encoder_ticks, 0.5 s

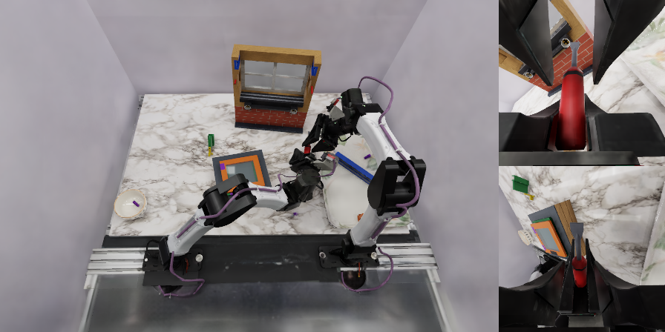R joints 2 102 89 -58 -34 21, 358 -186 172, 24 57 -78, -15 -77 -62, 43. L joints -68 134 86 46 -58 36, 355 -154 132, 98 -18 -2, -16 -77 -61, 20. Camera -167 47 949, 50 -1 -87, -2 -100 0
2068,3207,3059,1385,1656,2287,43,1277,3569,3023,2573,1394,2459,20

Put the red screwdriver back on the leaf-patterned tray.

2073,3207,3050,1388,1658,2289,0,1277,3569,3023,2573,1394,2459,0
